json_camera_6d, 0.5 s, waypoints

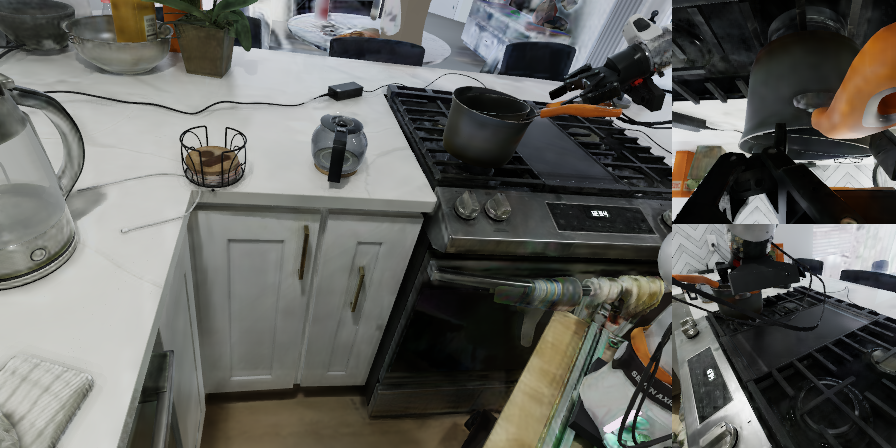R 508 -282 911, -84 40 37, -4 63 -77, 59. Camera 461, 14 -77 -62
{"arm": {"position": [0.508, -0.282, 0.911], "rotation": [0.548, 0.661, 0.513, -0.039, 0.633, -0.773], "gripper": 0.059}}

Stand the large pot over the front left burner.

{"arm": {"position": [0.548, -0.355, 0.849], "rotation": [0.559, 0.660, 0.503, -0.031, 0.622, -0.782], "gripper": 0.059}}
